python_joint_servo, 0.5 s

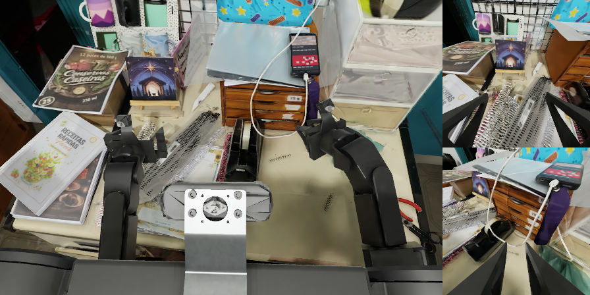R joints -7 20 2 -106 -30 22 50, 453 -189 197, 76 46 -47, 52 -85 1, 31. L joints -2 -5 2 112 6 1 -42, 446 230 185, 93 0 -36, 1 -100 3, 99. Camera -4 -17 841, 52 5 -85, 3 -100 -4
right.servo_j([-0.117, 0.357, 0.034, -1.852, -0.527, 0.391, 0.877])
right.gripper.move(0.031)
left.servo_j([-0.033, -0.087, 0.034, 1.955, 0.112, 0.021, -0.728])
left.gripper.move(0.099)

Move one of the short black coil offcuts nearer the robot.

right.servo_j([-0.397, 0.523, 0.264, -1.466, -0.755, 0.872, 0.906])
